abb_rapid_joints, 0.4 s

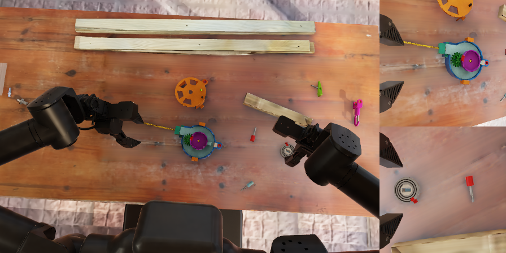R joints -44 -85 53 -137 -28 76 52, 330 -364 65, 1 2 -100, 91 -42 0, 76. L joints -98 73 -100 -132 41 47 -52, 341 163 122, -2 -41 -91, -100 4 1, 60. Camera 141 -22 1122, 22 2 -97, 7 -100 0
T_ROB_R: MoveAbsJ [-44.0,-84.9,52.7,-137.5,-27.8,76.3,52.4], vmax, fine, tool0;
T_ROB_R: g_MoveTo 75.9;
T_ROB_L: MoveAbsJ [-97.6,73.2,-99.7,-131.9,41.4,46.7,-51.8], vmax, fine, tool0;
T_ROB_L: g_MoveTo 60.4;

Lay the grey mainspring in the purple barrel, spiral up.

T_ROB_R: MoveAbsJ [-44.3,-85.6,55.2,-137.6,-22.7,73.9,55.8], vmax, fine, tool0;
T_ROB_R: g_MoveTo 76.8;
T_ROB_L: MoveAbsJ [-97.9,75.5,-99.3,-132.8,42.9,47.6,-50.9], vmax, fine, tool0;
T_ROB_L: g_MoveTo 59.9;
